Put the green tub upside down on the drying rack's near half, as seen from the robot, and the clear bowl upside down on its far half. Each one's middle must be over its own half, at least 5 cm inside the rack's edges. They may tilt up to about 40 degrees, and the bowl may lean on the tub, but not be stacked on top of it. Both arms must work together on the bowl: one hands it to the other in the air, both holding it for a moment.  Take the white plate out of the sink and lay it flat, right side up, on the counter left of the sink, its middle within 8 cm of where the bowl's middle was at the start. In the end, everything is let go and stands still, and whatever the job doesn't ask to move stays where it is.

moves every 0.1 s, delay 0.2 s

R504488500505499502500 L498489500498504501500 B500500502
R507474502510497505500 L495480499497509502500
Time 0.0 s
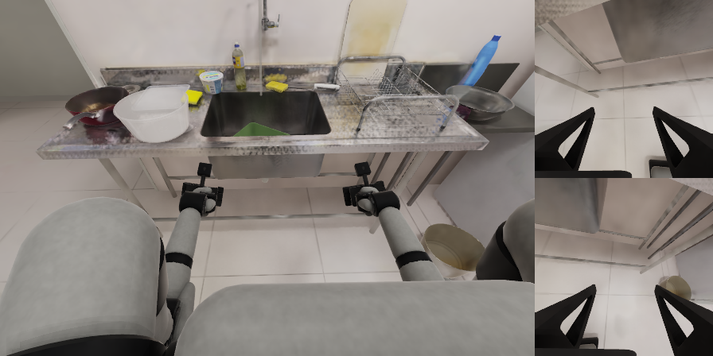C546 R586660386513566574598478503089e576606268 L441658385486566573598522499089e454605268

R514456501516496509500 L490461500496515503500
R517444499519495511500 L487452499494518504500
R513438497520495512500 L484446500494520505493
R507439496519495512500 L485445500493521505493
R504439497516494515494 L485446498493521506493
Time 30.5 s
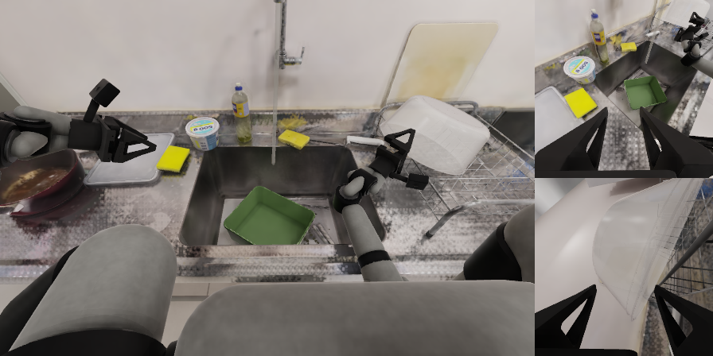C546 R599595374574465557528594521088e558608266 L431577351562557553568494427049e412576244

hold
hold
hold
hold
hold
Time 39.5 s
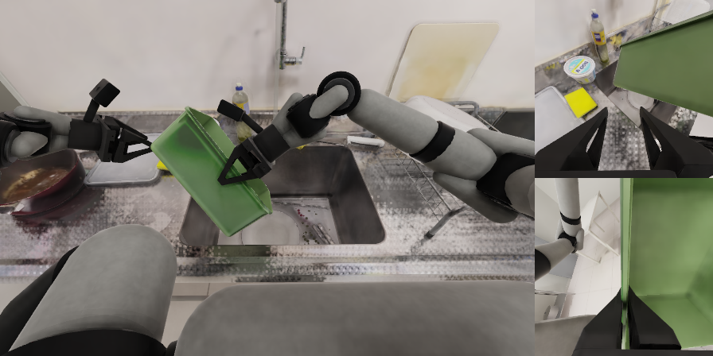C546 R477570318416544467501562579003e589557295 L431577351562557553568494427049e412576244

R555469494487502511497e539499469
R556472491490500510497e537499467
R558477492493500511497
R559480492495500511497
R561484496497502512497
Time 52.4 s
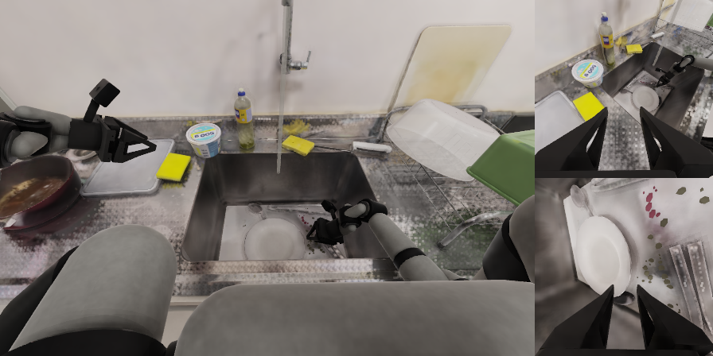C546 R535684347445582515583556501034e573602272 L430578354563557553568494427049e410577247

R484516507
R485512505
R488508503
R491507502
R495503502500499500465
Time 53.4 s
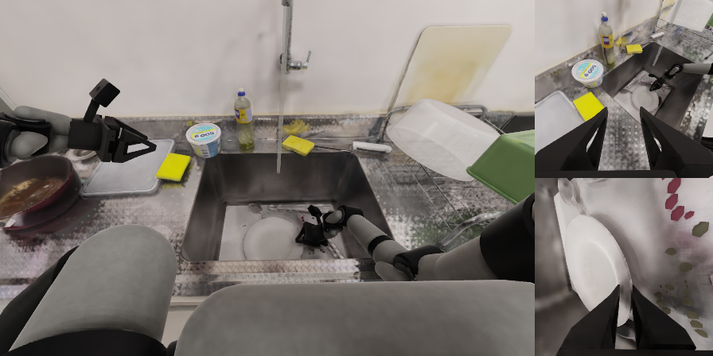C546 R525695352443580516582558503017e564597284 L430578354563557553568494427049e410577247

R505506495
R505505496
R505505496
R505505496
R505505496
R505505496
R505505496
R505505496
R505504496
R505504496
R505505496
R505504496
R505504496
R505504496
R504496496
R503488496
R500480497
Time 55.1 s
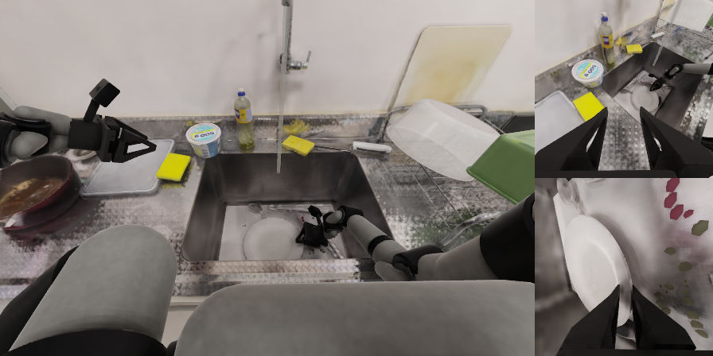C546 R526695352443581516582558502017e564598284 L430578354563557553568494427049e410577247

R496474499
R489467500501498503485
R488463500501496505487
R486459500500494508489
R486456501501493510491
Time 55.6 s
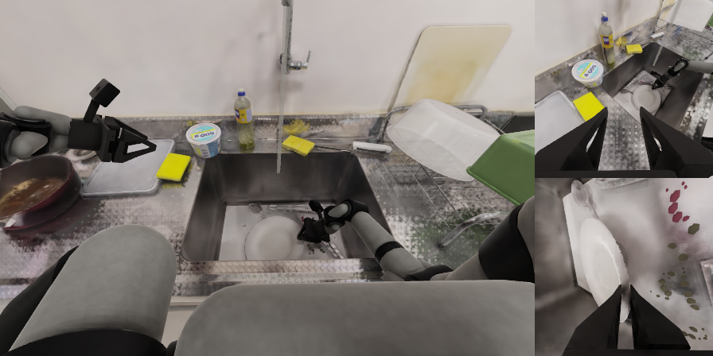C546 R524682350443581514582557504009e569600278 L430578354563557553568494427049e410577247

R484462510501489516493
R480468518500486522494
R482468524501485523500
R480458529503486525500
R478445527503485526500
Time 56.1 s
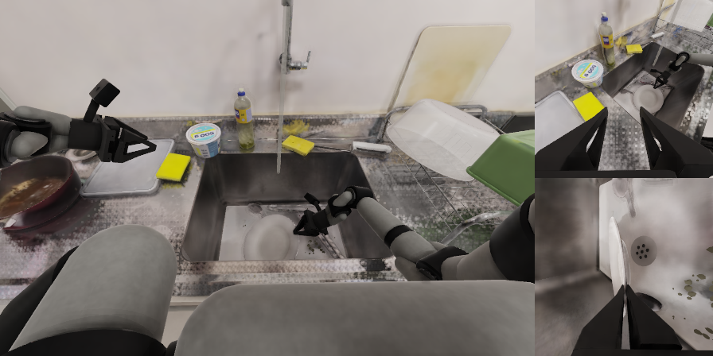C546 R520673349424565498564575515004e572592286 L430578354563557553568494427049e410577247

R474436521502484527496
R479428509501487525496
R486424499499489522496
R497425486498493516496
R506431479497498510496
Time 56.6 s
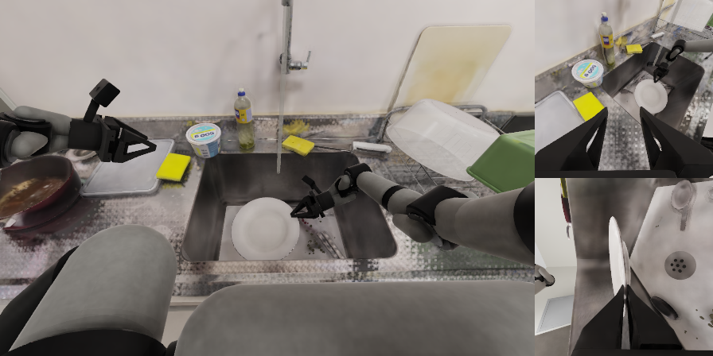C546 R516652354409538480532591526004e570577299 L430578354563557553568494427049e410577247

R505435469496499507496
R501441463495499505496
R491442460493499504496
R483442456492498504496
R465448453492496507495
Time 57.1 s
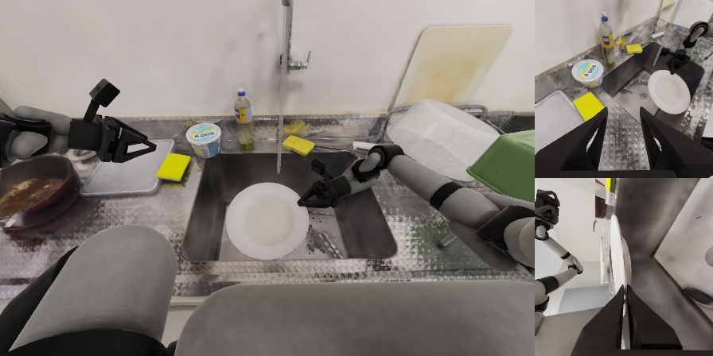C546 R519624343408531477526594522005e591575287 L430578354563557553568494427049e410577247

R456454458494497507495e514482496
R445463470497497507495e506477509
R441466482500496508495
R435473499503499509495
R428474495501497512495
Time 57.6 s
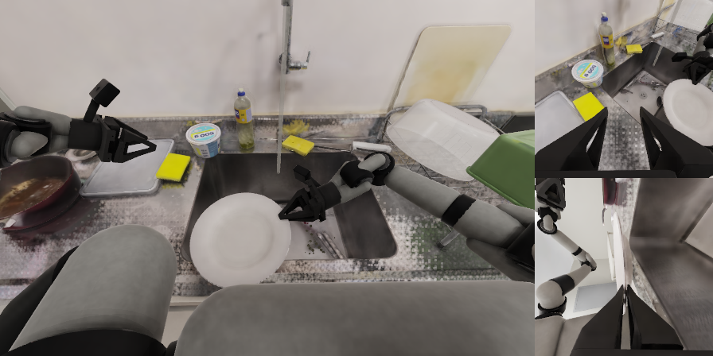C546 R501610323408527471524596513005e595576282 L430578354563557553568494427049e410577247

R427478498501497510495
R428479503502498508495
R428480504502499506495
R428481503501500504495
R429487503500501500495
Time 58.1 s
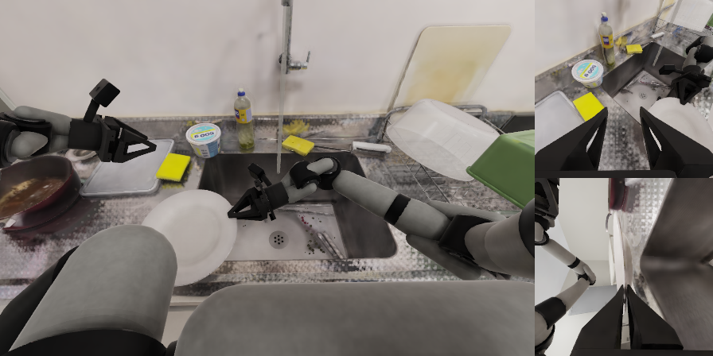C546 R471610324407524472520597516005e577582291 L430578354563557553568494427049e410577247

R429491503500502498495
R433495503499503496495e447481520
R435497503498503495495e446475519
R451492502499501497495
R463486501500501500496
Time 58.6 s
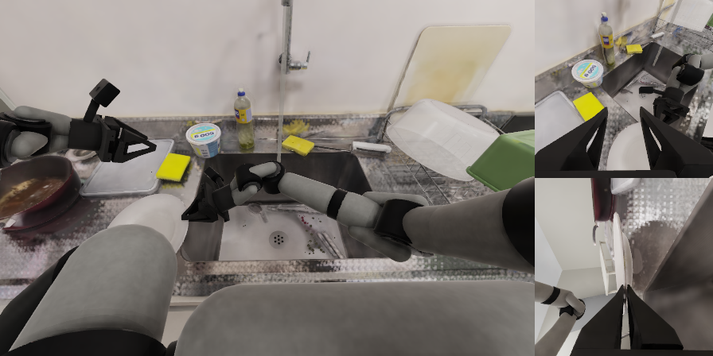C546 R441618328410537478535593514004e554581298 L430578354563557553568494427049e410577247

R479485497
R487485497499499503496e493489505
R492486497499498504496e497490505
R492485497500498504496
R492485497500499504496
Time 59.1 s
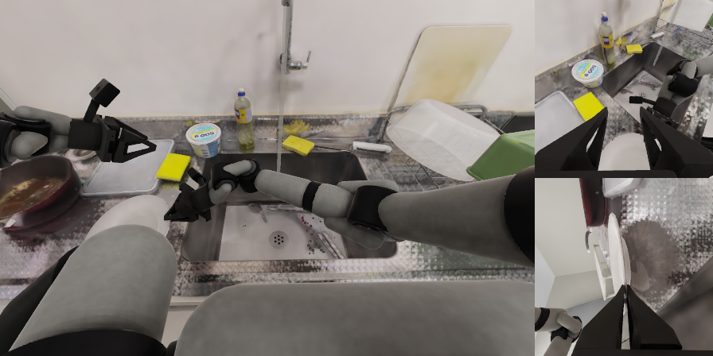C546 R432619329412542480541591513004e542576301 L430578354563557553568494427049e410577247

R492485497500499504496
R493487496500499504496
R493488498499499504496
R495490498499499503496
R497495500
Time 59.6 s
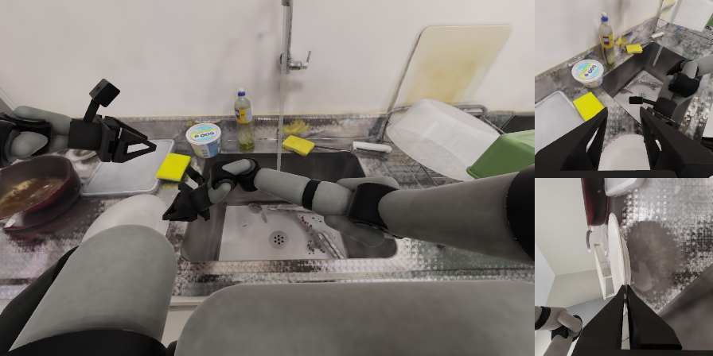C546 R430617329411541479538591513004e542575302 L430578354563557553568494427049e410577247

hold
hold
hold
hold
hold
